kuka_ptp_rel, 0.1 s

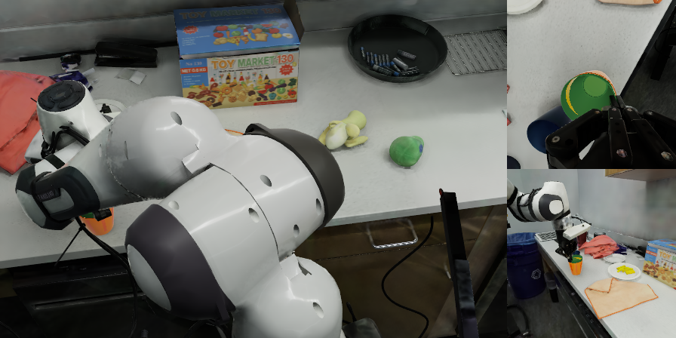R joints 28 -5 -9 -140 -3 143 -78, 485 162 94, 14 2 -99, -98 -16 -14, 3. Camera -252 119 1015, 60 -23 -76, -35 -94 0

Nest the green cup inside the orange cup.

PTP_REL {A1 0.04, A2 0.06, A3 -0.04, A4 -0.01, A5 0.00, A6 0.05, A7 0.07}
GRIP(26.9)
